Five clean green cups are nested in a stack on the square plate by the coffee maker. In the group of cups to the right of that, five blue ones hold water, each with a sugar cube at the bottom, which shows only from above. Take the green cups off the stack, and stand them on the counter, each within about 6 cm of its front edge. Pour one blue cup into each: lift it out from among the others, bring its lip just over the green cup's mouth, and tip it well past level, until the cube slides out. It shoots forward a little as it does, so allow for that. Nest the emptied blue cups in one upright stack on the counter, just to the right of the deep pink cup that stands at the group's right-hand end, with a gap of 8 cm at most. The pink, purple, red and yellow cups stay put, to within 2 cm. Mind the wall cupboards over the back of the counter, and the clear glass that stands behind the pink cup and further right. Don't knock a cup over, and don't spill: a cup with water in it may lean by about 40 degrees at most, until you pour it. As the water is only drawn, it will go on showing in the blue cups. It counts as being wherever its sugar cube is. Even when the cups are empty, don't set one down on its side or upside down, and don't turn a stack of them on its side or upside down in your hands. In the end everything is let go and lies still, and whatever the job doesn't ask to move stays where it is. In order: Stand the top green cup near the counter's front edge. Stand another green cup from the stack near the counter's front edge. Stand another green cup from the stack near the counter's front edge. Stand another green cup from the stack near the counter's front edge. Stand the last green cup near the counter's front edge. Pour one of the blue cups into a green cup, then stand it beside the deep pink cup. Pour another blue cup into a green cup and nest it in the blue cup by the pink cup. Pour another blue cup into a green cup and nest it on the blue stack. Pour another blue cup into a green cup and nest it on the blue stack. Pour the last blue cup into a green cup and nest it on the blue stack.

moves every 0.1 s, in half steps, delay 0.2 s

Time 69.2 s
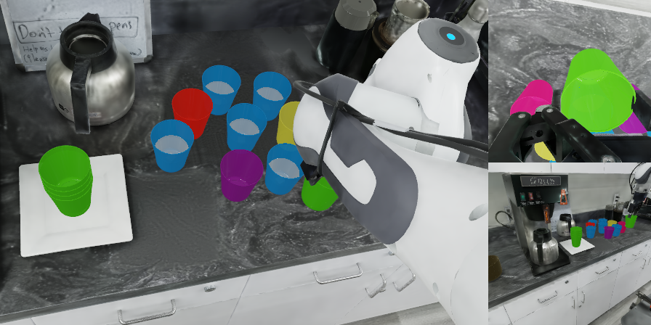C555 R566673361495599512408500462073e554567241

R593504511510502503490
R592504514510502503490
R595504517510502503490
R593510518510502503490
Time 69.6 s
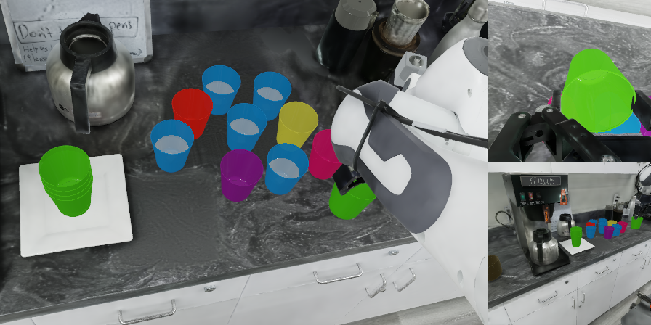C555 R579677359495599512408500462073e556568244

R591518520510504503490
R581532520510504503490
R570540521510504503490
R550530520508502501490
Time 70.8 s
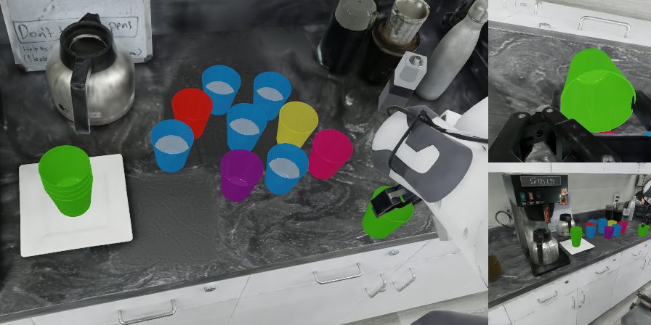C555 R600695360494599512408499461073e560574257

R512498516511504502490
R511502514510504500490
R508504511508504501490
R508502511508504501490
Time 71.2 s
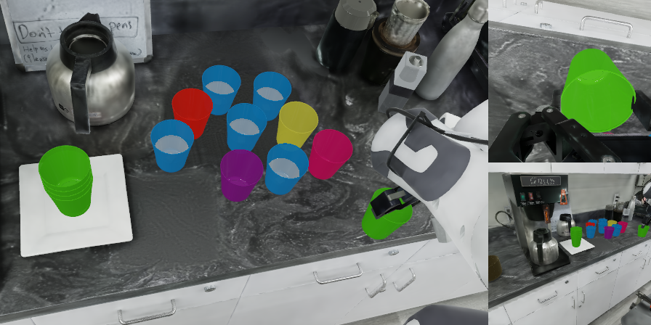C555 R600696360494599513408499461073e560574258

R507502510508504501490
R507502510508504501490
R507502510508504501490
R506502505506504501490
R506502501
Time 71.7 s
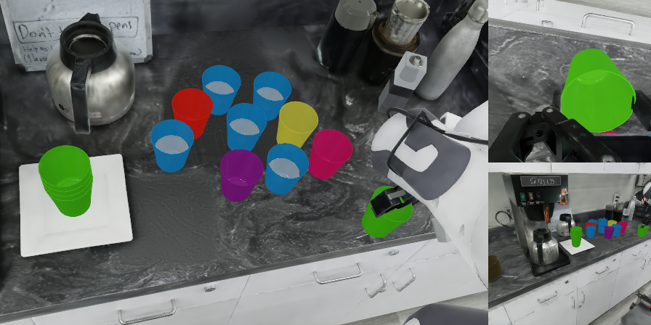C555 R601696361494599514408500461073e560574258

hold
R500502497
R499502496
R499502496
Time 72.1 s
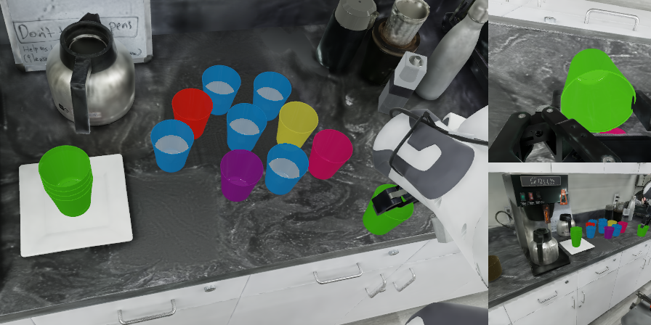C555 R601696362494598516407500463073e560575258

R499502496
R499502496
R499502496
R499502496
R499502496
R499502496500500500515
R499500496500500500515
R499500496500500500515
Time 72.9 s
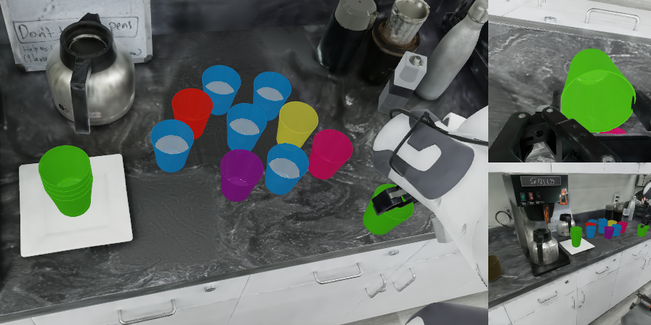C555 R601696362494598517407501463073e560575259

R499496498500500500510
R496460501
R492426503
R468410504
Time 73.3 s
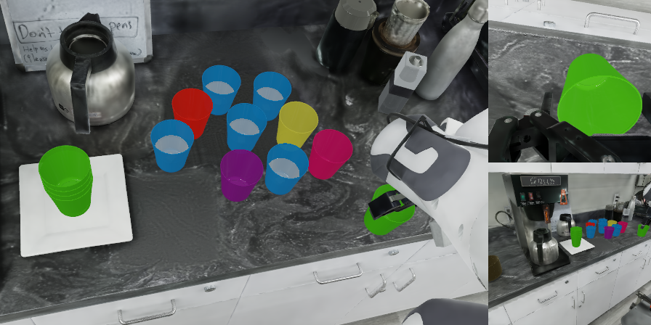C555 R602698361494599516407500463088e560575259

R444406499
R418420493
R402438488
R395458483496502501500
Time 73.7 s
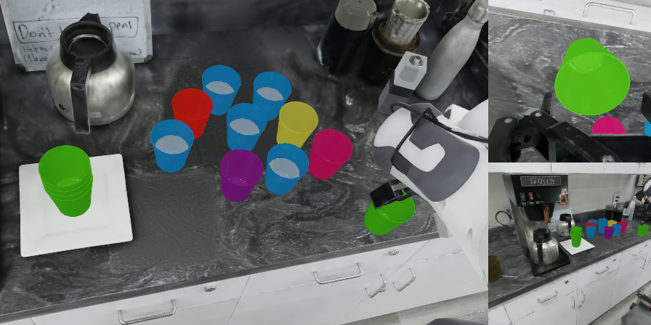C555 R598690364494598518408501462088e559573255

R396468477493504500500
R399474475494504499500
R402472475494504499500
R402472475496504498500
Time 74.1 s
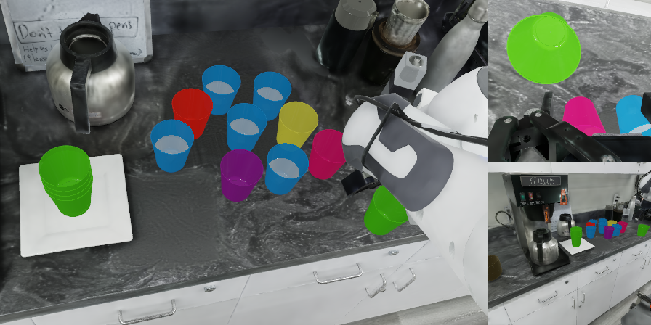C555 R583685365493598518408501461088e556570251

R403472477496504498500
R405472478498506497500
R404472481499506498500
R407472482499506498500
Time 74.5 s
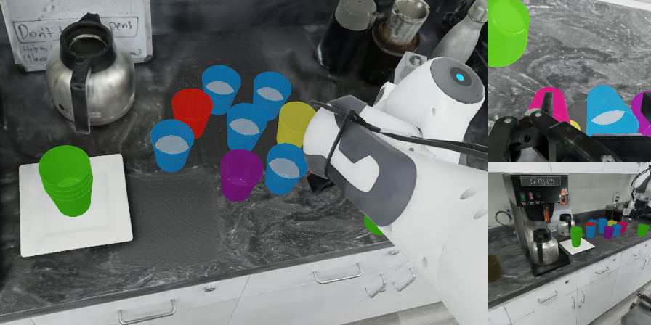C555 R568684364492598517408500460088e554569248

R408472483
R408474483499506496500
R409474485499506496500
R408474486499504496500
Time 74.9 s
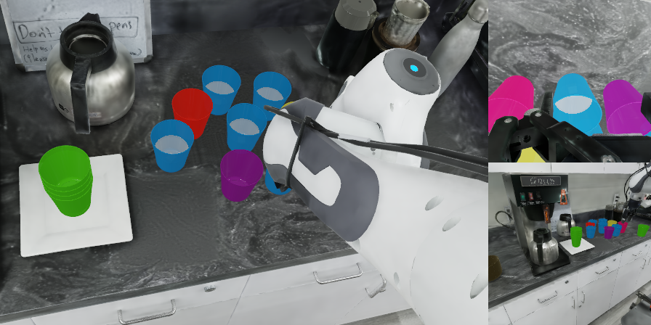C555 R554683363492598516408499461088e551568245

R409474485
R411474486500506497500
R412474488500506497500
R413474490499506496500
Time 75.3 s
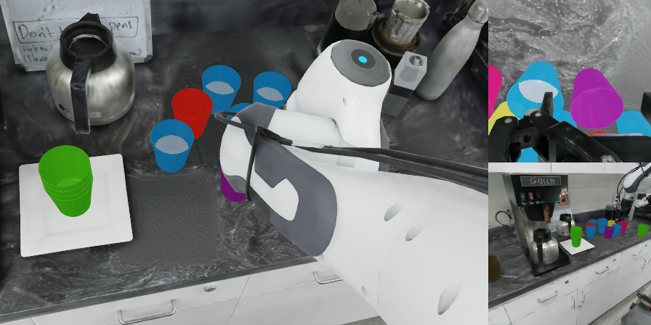C555 R539681363492598516408499460088e549568244

R412472492499506496500
R412472495499506496500
R412470498499506496500
R411472501499506496500
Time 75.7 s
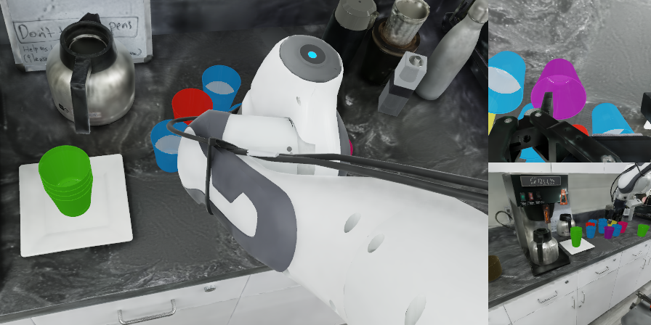C555 R524680361491598516408498460088e547568244

R411474501499506496500
R412478502498506494500
R411480504498506494500
R411482504495506494500
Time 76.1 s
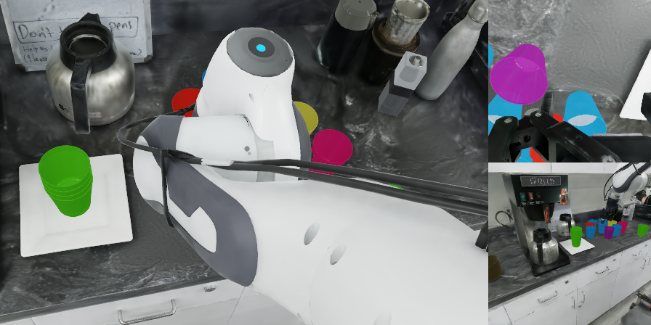C555 R510678360491598518408498460088e544568243

R410482506495506494500
R410482506495506494500
R412482508495506494500
R412482508497506492500
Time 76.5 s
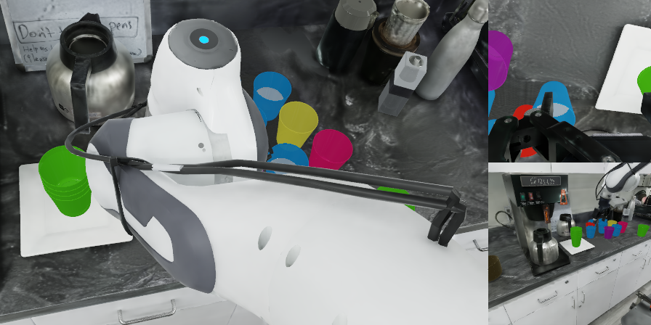C555 R495676360490598518408498460088e541569245

R412482508497506492500
R410482509497506492500
R409482508497506492500
R410486509498506494500
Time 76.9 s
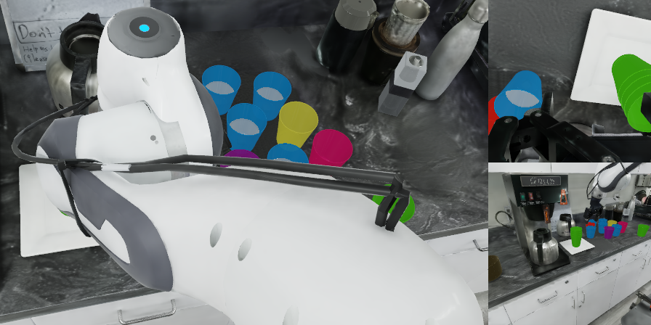C555 R481675360490598517408498460088e538571248

R410490509498508494500
R440492509497508492500
R450504510498508491500
R458512511498506491500
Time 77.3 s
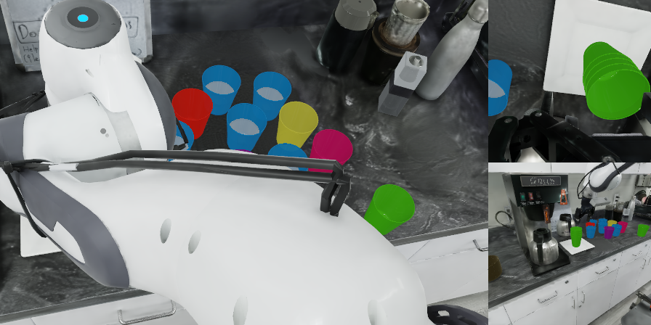C555 R466674359490598517408497460088e533573252

R460518510498506491500
R472522509500506493500
R484522509500506493500
R496520511500506493500
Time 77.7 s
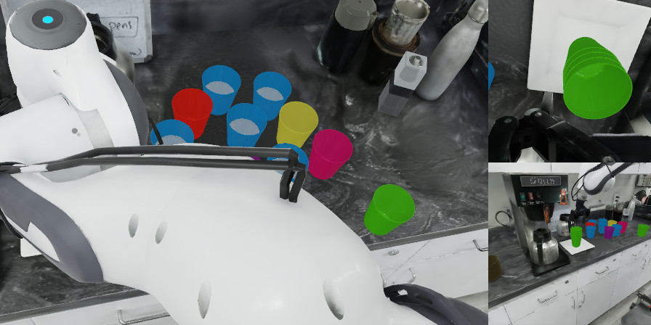C555 R459677359490598516408497460088e530576255

R499514513502506493500
R498510514504506495500
R499510513504506495500
R499510513504506495500
